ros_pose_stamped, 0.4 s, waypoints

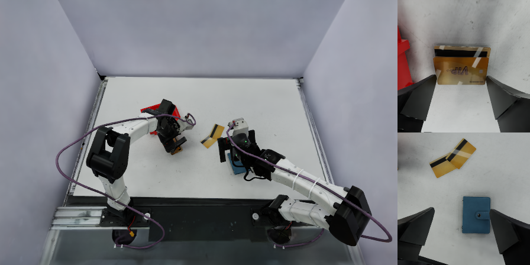R 247 -133 132, 75 20 -63, 26 -97 1, 95. L 326 144 35, 15 -30 -94, -89 -45 1, 84. Camera -164 9 946, 51 0 -86, 0 -100 0
right_pose: {position: {x: 0.2472, y: -0.1328, z: 0.1319}, orientation: {x: -0.895, y: -0.120, z: -0.427, w: 0.053}}
right_gripper: {position: 0.0948}
left_pose: {position: {x: 0.3263, y: 0.1442, z: 0.0348}, orientation: {x: 0.840, y: -0.516, z: 0.144, w: 0.091}}
left_gripper: {position: 0.0843}

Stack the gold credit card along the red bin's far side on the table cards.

right_pose: {position: {x: 0.2471, y: -0.1330, z: 0.1318}, orientation: {x: -0.894, y: -0.120, z: -0.427, w: 0.053}}
left_pose: {position: {x: 0.3273, y: 0.1386, z: 0.0359}, orientation: {x: 0.828, y: -0.530, z: 0.151, w: 0.101}}
left_gripper: {position: 0.0784}
